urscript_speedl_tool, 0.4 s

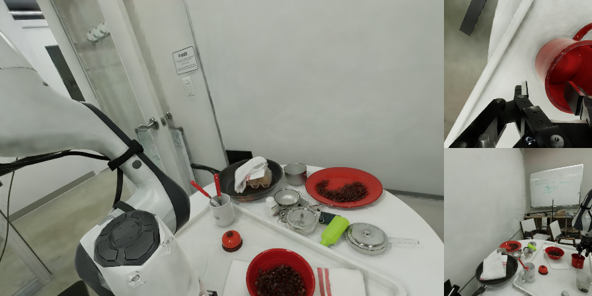R -136 489 220, 4 99 11, 30 -11 95, 43. Camera 578, -9 38 92, 97 24 0

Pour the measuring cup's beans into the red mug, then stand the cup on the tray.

speedl(in_tool([0.075, 0.100, -0.008, 0.10, 0.65, 0.06]), a=5)
rq_move(122)
